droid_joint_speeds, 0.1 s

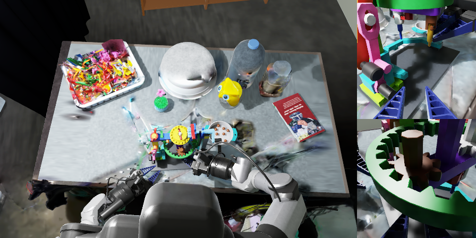R joints -57 -44 101 -66 142 36 112, 396 -35 98, 32 88 -35, 94 -33 1, 21. L joints 3 27 -30 -76 -24 -30 55, 335 81 77, 69 -69 -21, -71 -71 0, 29. Camera 39 -12 1326, 40 0 -91, 5 -100 2

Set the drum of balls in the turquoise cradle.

[0.08, -0.39, -0.02, -0.45, 0.00, 0.01, -0.18, 0.74, 0.00, 0.00, 0.00, 0.00, 0.00, 0.00, 0.00, 0.71]
